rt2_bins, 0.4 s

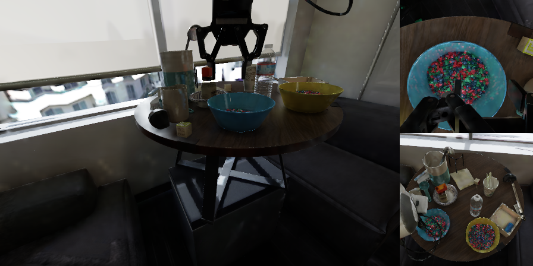R 483 228 140, 0 3 -100, 67 74 2, 58. Camera 203 501 202, 73 -49 -47, -58 -82 -6

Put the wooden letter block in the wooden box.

0 145 161 128 127 128 106 101
